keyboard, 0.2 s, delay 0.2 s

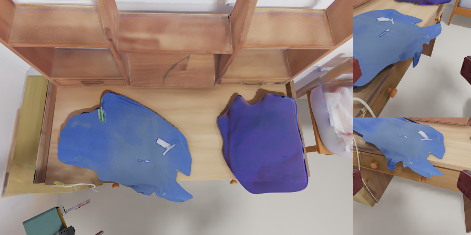R 39 651 -251, -29 44 85, 95 1 32, 86. L -221 648 -137, 76 50 42, 49 1 -87, 86. Base. Camera 788, 3 97 24, 100 -3 0

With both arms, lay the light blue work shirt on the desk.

B 9 0 0.2
